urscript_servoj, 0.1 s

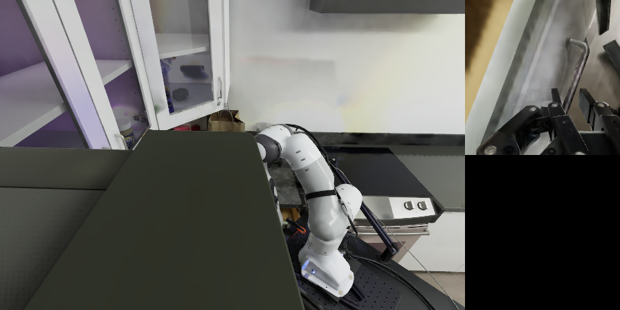R joints 2 47 10 -144 -102 135 53, 290 -23 -124, 11 -60 -79, -85 36 -39, 28. Camera -127 609 989, 59 -55 -59, -68 -73 0
servoj([0.0282, 0.8170, 0.1713, -2.5083, -1.7844, 2.3495, 0.9200])
rq_move(174)

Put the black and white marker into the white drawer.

servoj([0.0009, 0.6507, 0.2064, -2.5895, -1.6906, 2.3863, 0.8434])
rq_move(175)
